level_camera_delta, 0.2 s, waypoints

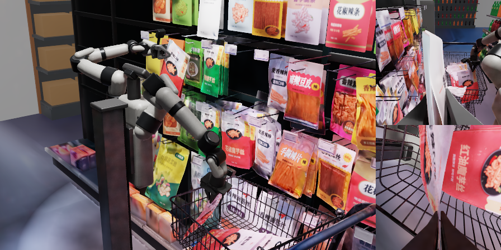R 86 805 1391, -18 95 24, 80 29 -53, 2. L -83 393 2073, 62 6 -78, -78 0 -62, 14. Base. Camera 1768, 0 34 94, 100 0 0

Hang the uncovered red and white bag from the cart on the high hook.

R473484518496500494506 L500500500500500500486 B500500500
